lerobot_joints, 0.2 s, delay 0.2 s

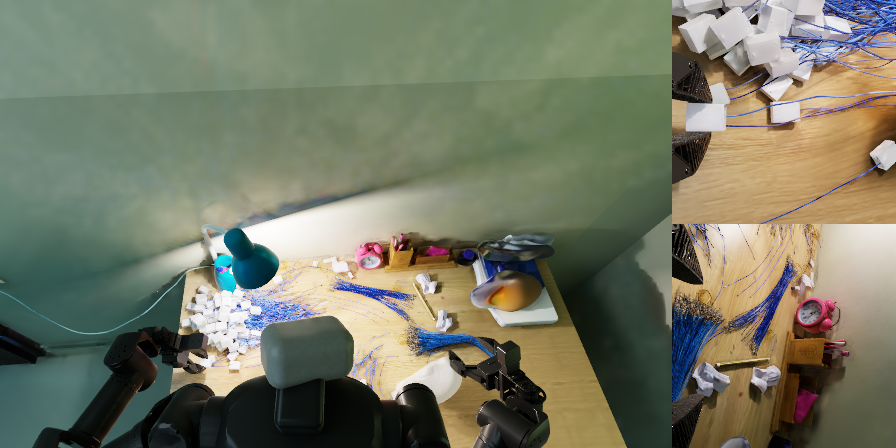R joints 32 -9 -59 -139 -2 44 78, 271 -437 221, 74 34 -58, 40 -92 -2, 92. L joints 42 56 20 -122 -14 12 -73, 239 348 57, -1 -34 -94, -100 2 0, 24. Camera -106 -42 1388, 56 -1 -83, 1 -100 3
{"right_j1.pos": 31.6, "right_j2.pos": -8.6, "right_j3.pos": -58.8, "right_j4.pos": -138.5, "right_j5.pos": -2.4, "right_j6.pos": 43.6, "right_j7.pos": 78.3, "right_grip.pos": 100, "left_j1.pos": 42.1, "left_j2.pos": 55.7, "left_j3.pos": 20.0, "left_j4.pos": -122.2, "left_j5.pos": -14.4, "left_j6.pos": 11.8, "left_j7.pos": -72.8, "left_grip.pos": 26}

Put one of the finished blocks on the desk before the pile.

{"right_j1.pos": 31.6, "right_j2.pos": -8.6, "right_j3.pos": -58.8, "right_j4.pos": -138.5, "right_j5.pos": -2.4, "right_j6.pos": 43.6, "right_j7.pos": 78.3, "right_grip.pos": 100, "left_j1.pos": 42.7, "left_j2.pos": 62.7, "left_j3.pos": 19.6, "left_j4.pos": -113.8, "left_j5.pos": -13.8, "left_j6.pos": -8.9, "left_j7.pos": -73.3, "left_grip.pos": 0}
